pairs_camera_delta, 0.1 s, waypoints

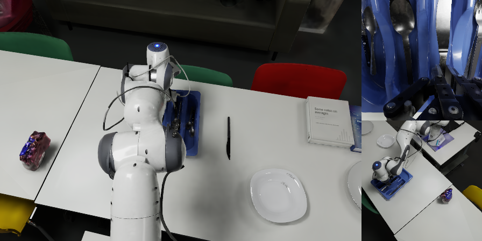R -82 -82 1295, 0 54 84, -100 -7 5, 10. Camera 1110, 0 -55 -84

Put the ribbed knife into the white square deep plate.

position x=+0 y=+0 z=-16 rotation rx=-0.7 ry=-0.4 rz=-0.5 grip=-10
